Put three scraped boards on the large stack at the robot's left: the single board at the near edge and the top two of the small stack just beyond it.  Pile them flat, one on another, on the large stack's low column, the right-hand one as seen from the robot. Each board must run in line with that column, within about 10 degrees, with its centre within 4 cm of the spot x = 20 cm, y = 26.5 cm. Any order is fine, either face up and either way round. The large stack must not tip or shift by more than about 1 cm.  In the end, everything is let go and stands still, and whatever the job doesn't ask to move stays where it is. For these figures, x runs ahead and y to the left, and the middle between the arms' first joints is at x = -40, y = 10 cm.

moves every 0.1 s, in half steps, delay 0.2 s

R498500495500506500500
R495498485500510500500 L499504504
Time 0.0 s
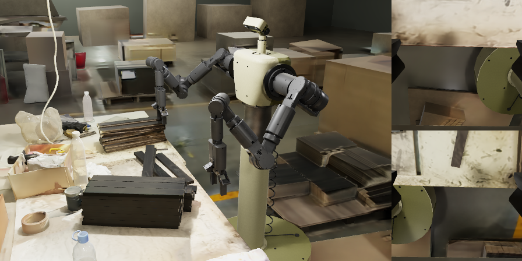C520 R452686790503600502464499593079e479648827 L522688593504600502464500593079e565653591

R487498459500532500500 L499504504
R481496436499554502500e486486452
R477496417499564502500e485482435
R472496407500572500500
R473496401498576499500
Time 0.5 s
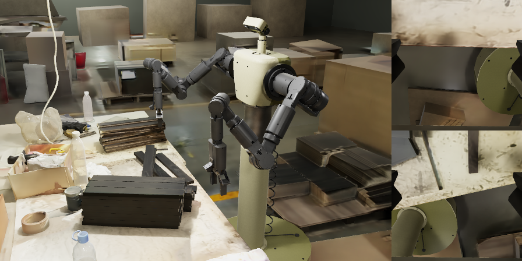C520 R449687781503600501497499600079e478647818 L522688593504600502464500593079e565653591

R472496402499578502500
R472496402499578502500
R472494402500576500500
R473498401500576500500e511462412
R473504401499576502500e516458416
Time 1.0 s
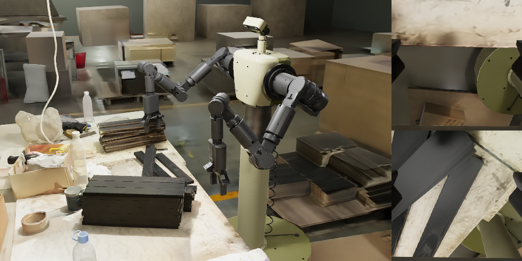C520 R441687755503600499568498574079e480643793 L522688593504600502464500593079e565653591

R474514409501570503500
R478520415501566503500
R485520441501542503500
R492520465504520501500
R495514483502510501500
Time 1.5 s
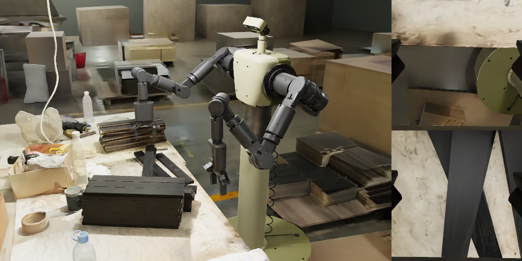C520 R434692732501600499599499514079e484633773 L522688593504600502464500593079e565653591

R498506493
hold
Re493496508
R499496497e493496508
R498496499
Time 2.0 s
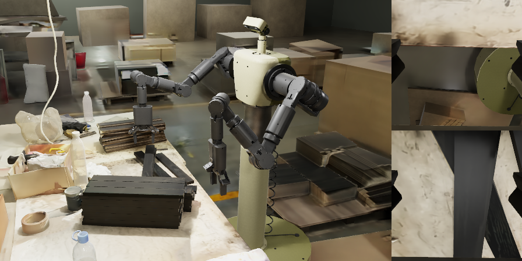C520 R433695729501600500600499507079e485631770 L522688593504600502464500593079e565653591

R499496497
R499496497
hold
hold
hold
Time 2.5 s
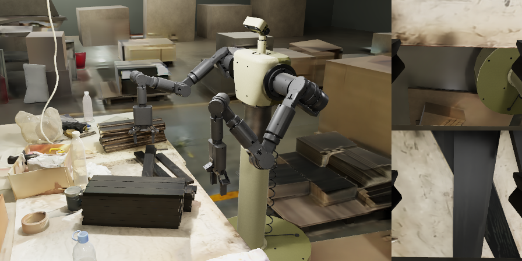C520 R433695729501600500600499507079e484631771 L522688593504600502464500593079e565653591

hold
R504504499500500500489
R506508500500500500489
R515528501502500501492
R523546502
R523558502
R519562501
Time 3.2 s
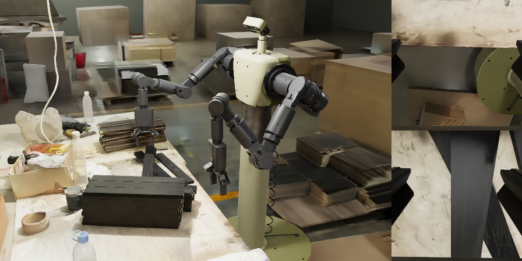C520 R436700730500600500600500507066e486635772 L522688593504600502464500593079e565653591

R513548500e506526517
R504534499e498514516
R499518502500500500468
R499504502500500500468
R500500500500500500477
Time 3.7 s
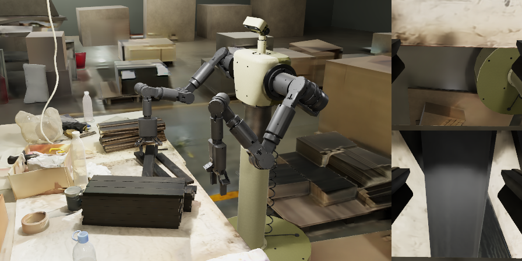C520 R438711729500600500600500507062e489642774 L522688593504600502464500593079e565653591

R500500500500500500488
R500500500500500500488
R500500500500500500488
R500496500 L500492500
R500490500 L501484498
R500466500 L500454500
R500444500 L500430500e473452475
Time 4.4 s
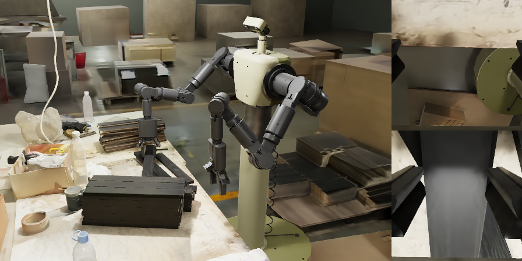C520 R438711729500600500600500507047e488641774 L521687593504600501464500593079e563651590

R505430493500498500490 L491430514500506500500e469444474
R509424486500494500490 L487436525500514500500
R532434459497476501490 L469462561500528500500
R554448434498462499490e503470474 L456486590500540500500e459468519
R571472415500452500490e513470464 L451496606499546502500e462464518
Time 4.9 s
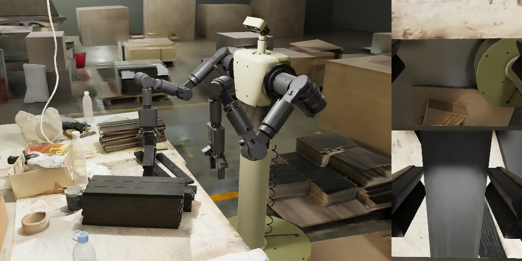C520 R441693726500600500599500515047e487635770 L518671600505600501474501597079e554641591

R577488405499444502490 L447498610499550502500
R571496415500450500490 L443498615501550504500
R560498428500460500490 L443498615501550509500e459462536
R537498456500476500490 L443498615505550517500e471470526
R518498479500490500490e494484498 L443498615508548524500
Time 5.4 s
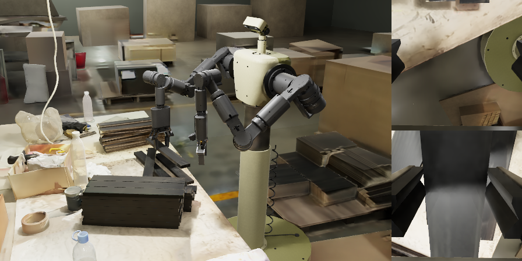C520 R460689704500600500582500557047e491628762 L503671631501600499522500598079e543633600

R505500493e486488508 L445500616510548525500
L445500616513550524500
L445500614515548523500
L447500610518544520500
L460498586514534514500
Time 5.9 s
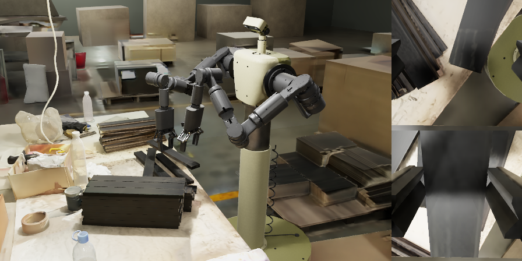C520 R463689701500600501579499561047e492626760 L490670659483598512561501579079e538631607

Re488492510 L472498560511524510500
Re485492512 L485500531507512505500
L495500509
hold
hold
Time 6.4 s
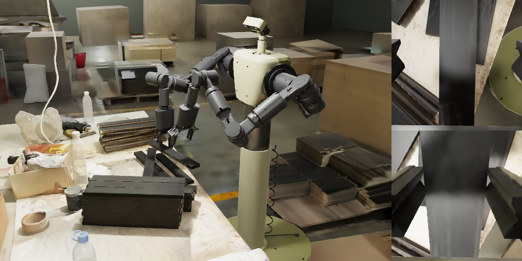C520 R463689701500600500579500561047e490625761 L482671676478594527579501562079e537632612

hold
hold
hold
hold
hold
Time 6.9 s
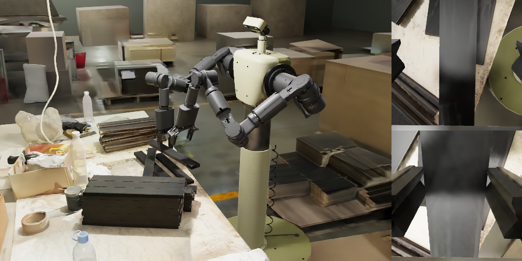C520 R463689701500600500579500561047e490625761 L482671676478594527579500562079e537632612

L499504504500500500490
L496508505500500500490
L489522513500502500493
L484536522
L484546520
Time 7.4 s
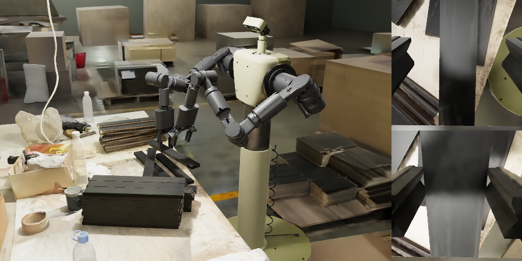C520 R463689701500600500579500561047e490624761 L481672677479594527579500562067e537632613

L487552517
L494554511
L499552504
L500538500
L501526498e511524510
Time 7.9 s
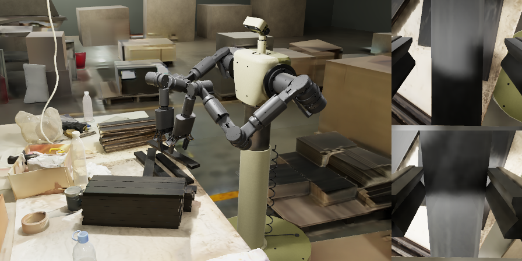C520 R463689701500600500579500561047e490624761 L478685682479594528579500561066e539637616

L500514500499502502468e508520514
L500506500500500500468
L500502500500500500477
L500500500500500500488
L500500500500500500488
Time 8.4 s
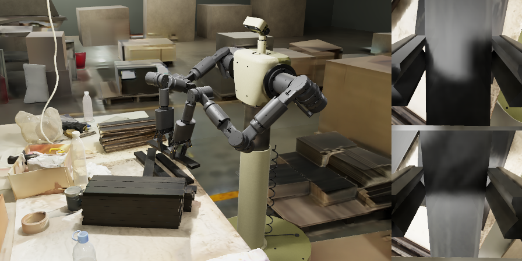C520 R463689701500600500579500561047e490624761 L477690682478594527580501561047e541642617

L500500500500500500488
R500498500500500500532
R500498500500500500532
R500500500500500500526
R501500498500498500508
hold
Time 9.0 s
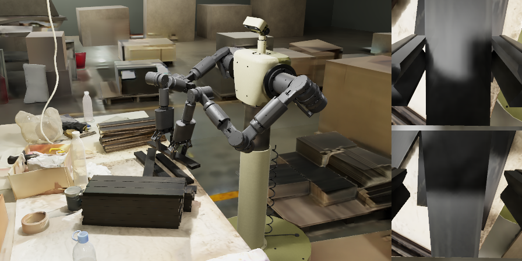C520 R463689701500600500579500561077e490624761 L478690681479594527580501561047e541642617

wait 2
R500492500
R500484500
R497472503500502500500 L498500493497496501490
R495460507500504500500 L497500486497492501490
R477466528500518500500 L486504457493478506490
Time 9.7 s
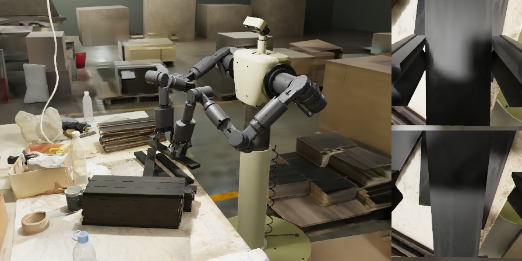C520 R462686701500600500579500561078e488623762 L478690681478594526579501562047e542643616

R459478549500532500500e465500538 L477506430490464509490
R436500575500546500500e455516558 L471508411487456512490e522530497
R421514593500554500500 L469508399484448513490e521532508
R427542590500552500500 L470510395482446508490
R434566582500548500500 L468508395480446508490
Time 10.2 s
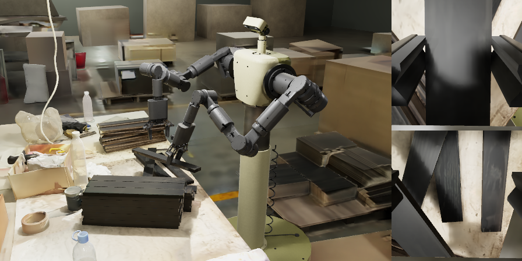C520 R450682716500600499595500530078e482625770 L471692662464593506551514585047e544646615

R459572555500530500500 L471508404483452506490
R479572528500514500500 L475506416483458505490
R493548508 L483502447489472502490e496502524
R499524502 L493500474496488501490e499506519
R500510500 L497500490
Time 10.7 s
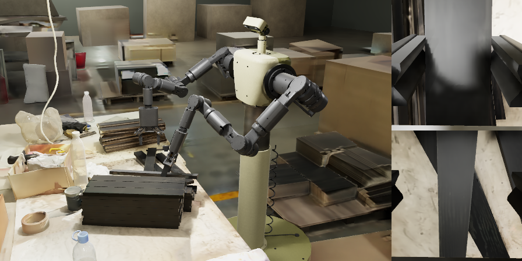C520 R440697728501600499600500506078e480634781 L465694639463590478513529595047e544647617

hold
hold
hold
R500504500500500500491 L501502498
R499508502500500500491 L499504496
R501528503500502500493 L497512490
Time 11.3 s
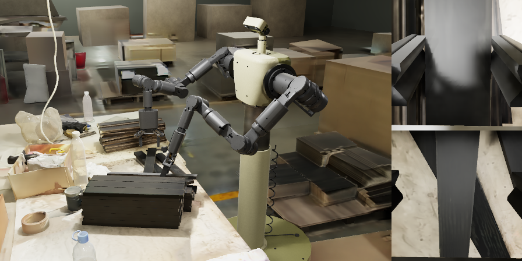C520 R440700728500600499600500505076e480636782 L464694637464590476510530595047e545648619

R502546501 L497518484
R502558501 L498524487
R502562501503500499500 L500528494
R502548501 L501526498e514520507
R500532500 L501522498e514520509
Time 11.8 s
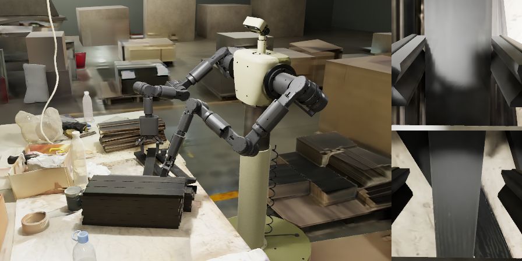C520 R440710729500600499600500504066e482639782 L463698636463590476510529595047e546649618

R502518501500500500468 L501514498499500502514
R502506501500500500468 L500506500499500502510
R500502500500500500477 L500502500500500500508
R500500500500500500488
R500500500500500500488
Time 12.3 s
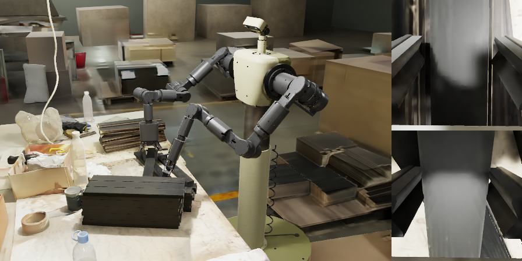C520 R440716729501600500600499504047e483641782 L463702635463590476510530595054e548652619

R500500500500500500488
R500494500 L500494500
R500490500 L500486500
R498466499 L500454500
R498444499 L500424500
R503430492500496500490 L503402514502506501500
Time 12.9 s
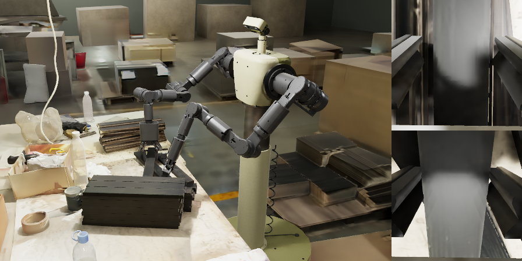C520 R440715729501600501600499504047e483640782 L463699635463590476510530595055e547651619

R509420486500492500490 L508392524504512499500
R529422462497478501490 L521412552511530498523
R549430437497462501490 L532434580517544495523
R564454419500450500490 L538468593519548494517e494484483
R572474409500444500490 L540488600520552492505e500490477
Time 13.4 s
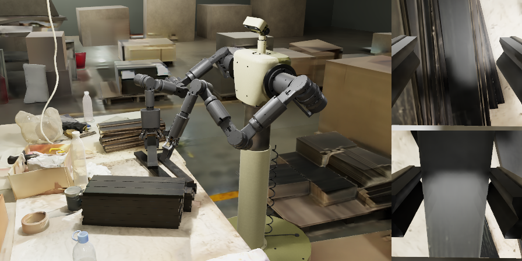C520 R444696723500600500599500517047e482633777 L466675643460591487526525593067e541642619

R567486416500450500490 L545498597517554489500
R559494426499456502490 L545500597516554487500
R536498454497472501490 L537500584513544488500
R516500478498488499490 L531500567510534491500e489476490
R505500493 L516500538507520494500e491474478
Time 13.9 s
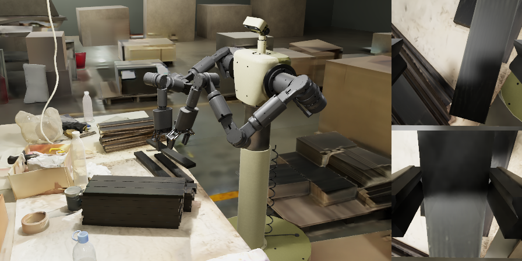C520 R463690701500600499579500561047e488625764 L479672671473594521572505569076e540639618

R501498496 L506500513503508497500
Re493490502 L502500505
Re492490504 L500500500
hold
hold
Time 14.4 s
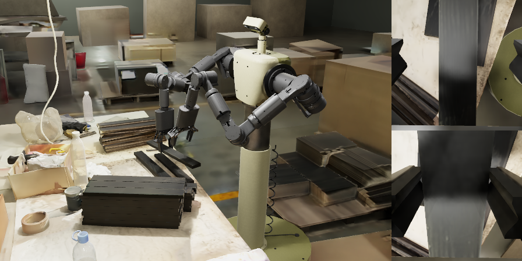C520 R463690700500600499579500562047e488624763 L481672677478594527579500562076e538636617

hold
hold
hold
hold
hold
L499504504500500500492
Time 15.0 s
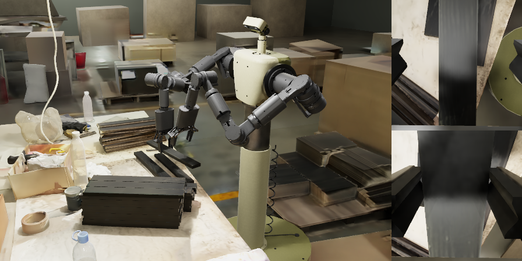C520 R463690700501600499579500562047e488624763 L481672677478594527579500562076e538636617

L496508505500500500492
L489528513498500499494
L484546522e502508501
L484558520e508516496
L487562517
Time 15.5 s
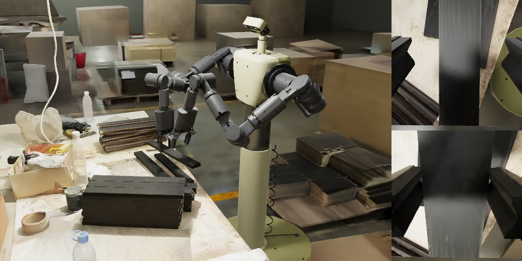C520 R463690700501600499579500562047e488623763 L480676679479594527579500562067e539637617

L495550507
L499534502
L500518500499500502467
L500506500499500502467
L499502502500500500477
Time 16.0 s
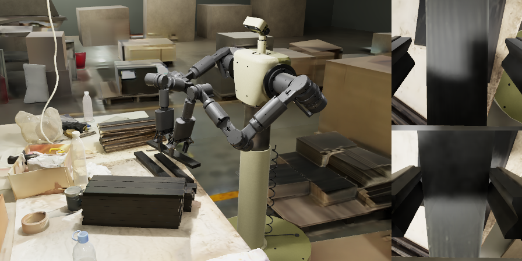C520 R463690700501600499579500562047e488623763 L478688682479594527579500561063e541641618

L499500502500500500488
L500500500500500500488
L501500498500498500488
R500500500502500501531
R500500500502500501531
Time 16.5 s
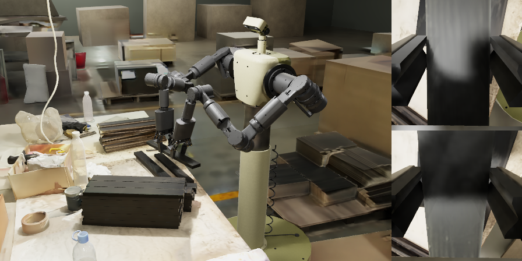C520 R463690701501600499578500562047e488623763 L477689682478594527579501561047e541642618

R500492500500500500525
R500484500500500500508
R499470504 L498500493500496500490
R500460506 L496500488500494500490
R495468537 L484502456497478503490
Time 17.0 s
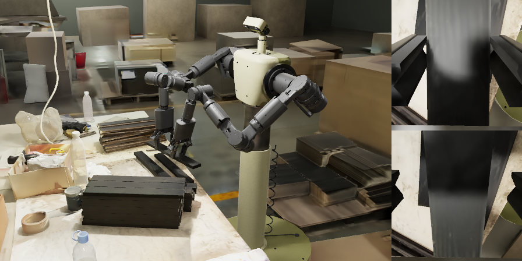C520 R462688701500600500579500562077e487623764 L478689682478594526578501562047e541642617

R490478567e462522556 L476502427496462505490
R485492599e455538583 L471502404493452506490
R479500620 L467504392492444505490e517520489
R479504628 L466504390492444505490e511514498
R481502627 L467504392490444505490
